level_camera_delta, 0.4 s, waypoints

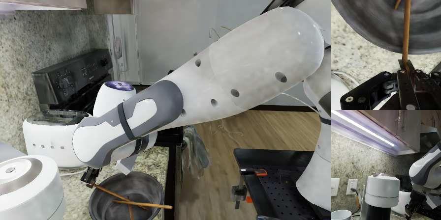R -229 463 478, -35 93 6, -16 0 -99, 7. Camera 491, 0 41 91, 100 0 0

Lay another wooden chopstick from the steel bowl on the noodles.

R502430505492504458493
